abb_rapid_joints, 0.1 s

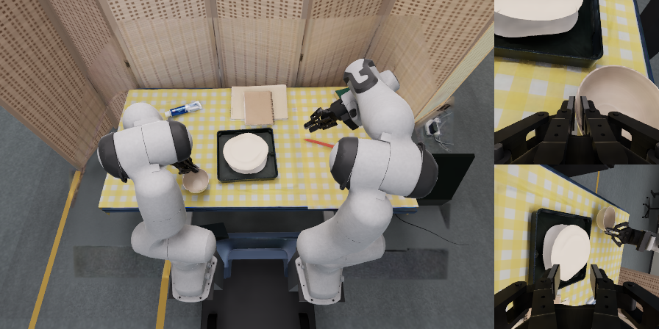R joints 4 4 -21 -123 44 95 89, 471 -213 282, -15 75 -64, -13 63 77, 34. L joints -7 16 28 -140 -51 118 96, 387 279 72, -9 -66 -75, -97 -10 20, 7. Camera -198 3 1233, 46 3 -89, 2 -100 -2
T_ROB_R: MoveAbsJ [4.1,4.2,-20.7,-123.2,44.3,95.0,89.5], vmax, fine, tool0;
T_ROB_R: g_MoveTo 33.9;
T_ROB_L: MoveAbsJ [-7.1,16.5,27.9,-140.5,-50.6,118.2,96.1], vmax, fine, tool0;
T_ROB_L: g_MoveTo 6.7;

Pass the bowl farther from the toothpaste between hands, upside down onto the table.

T_ROB_R: g_MoveTo 34.2;
T_ROB_L: MoveAbsJ [-7.9,8.9,29.4,-141.7,-44.4,115.9,88.3], vmax, fine, tool0;
T_ROB_L: g_MoveTo 0.0;
